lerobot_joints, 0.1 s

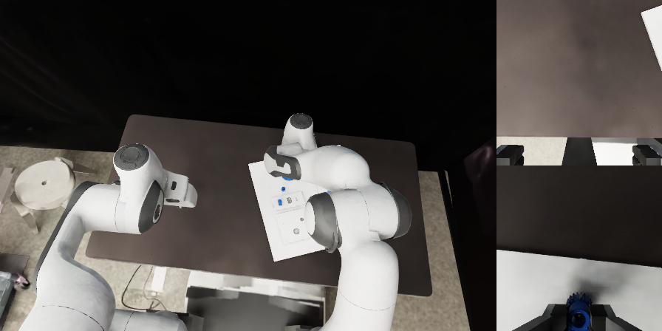R joints 6 44 6 -102 -7 146 37, 637 -117 34, 0 0 -100, 42 -91 0, 15. L joints -1 -38 1 -159 0 121 46, 332 253 310, 1 0 -100, -1 -100 0, 78. Camera 40 1 1189, 44 3 -90, 10 -100 1
{"right_j1.pos": 5.8, "right_j2.pos": 44.1, "right_j3.pos": 6.3, "right_j4.pos": -102.2, "right_j5.pos": -7.5, "right_j6.pos": 145.9, "right_j7.pos": 36.7, "right_grip.pos": 19, "left_j1.pos": -0.5, "left_j2.pos": -38.5, "left_j3.pos": 1.0, "left_j4.pos": -158.9, "left_j5.pos": 0.4, "left_j6.pos": 121.1, "left_j7.pos": 45.6, "left_grip.pos": 100}

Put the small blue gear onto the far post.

{"right_j1.pos": 5.8, "right_j2.pos": 44.7, "right_j3.pos": 6.2, "right_j4.pos": -101.8, "right_j5.pos": -7.5, "right_j6.pos": 146.2, "right_j7.pos": 36.8, "right_grip.pos": 0, "left_j1.pos": -0.5, "left_j2.pos": -38.5, "left_j3.pos": 1.0, "left_j4.pos": -158.9, "left_j5.pos": 0.4, "left_j6.pos": 121.1, "left_j7.pos": 45.6, "left_grip.pos": 100}
